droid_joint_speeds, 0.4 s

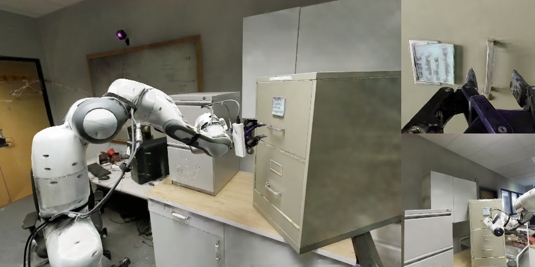R joints -14 3 -7 -111 -144 144 58, 690 -320 534, 75 -66 9, 7 -6 -100, 50. Camera -180 -548 744, 81 53 -24, 54 -84 -4

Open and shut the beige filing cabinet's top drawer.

[0.00, 0.09, -0.02, 0.12, 0.01, 0.05, 0.00, 0.43]
